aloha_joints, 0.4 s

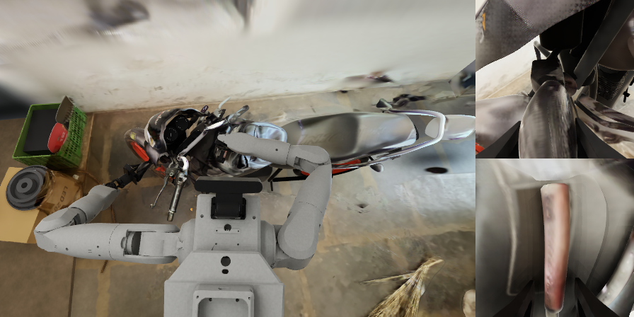R joints -64 -26 92 97 39 -3 80, 527 27 1028, 23 -8 -97, 31 95 0, 33. L joints 4 81 -60 -79 68 -40 28, 420 522 937, 72 -58 -37, -64 -77 -3, 43. Camera -7 -21 2316, 34 -1 -94, 2 -100 1
[0.065, 1.408, -1.041, -1.388, 1.191, -0.693, 0.481, 0.48, -1.125, -0.459, 1.609, 1.696, 0.683, -0.060, 1.404, 0.37]

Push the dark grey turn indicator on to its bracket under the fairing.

[0.070, 1.394, -1.039, -1.368, 1.187, -0.693, 0.489, 0.78, -1.125, -0.459, 1.610, 1.696, 0.682, -0.060, 1.402, 0.00]
